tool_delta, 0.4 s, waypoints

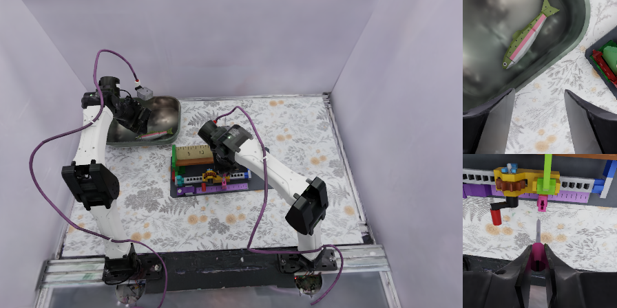R -20 787 360, -11 96 26, 98 7 16, 16. L -347 793 556, 28 86 42, 82 1 -57, 59. Camera 966, 1 88 48, 100 -1 0

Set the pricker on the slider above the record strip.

R505500516492500505484 L498487504497500499501
